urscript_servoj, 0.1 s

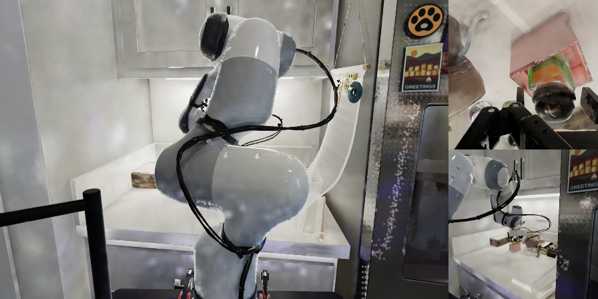R joints -23 30 32 -112 1 161 -39, 708 114 92, 37 29 -88, -62 79 0, 64. Camera -408 3 414, 98 0 -21, 0 -100 0
servoj([-0.4085, 0.5187, 0.5544, -1.9625, 0.0261, 2.8133, -0.6878])
rq_move(68)

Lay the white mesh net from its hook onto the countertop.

servoj([-0.4127, 0.5152, 0.5604, -1.9630, 0.0273, 2.8088, -0.6887])
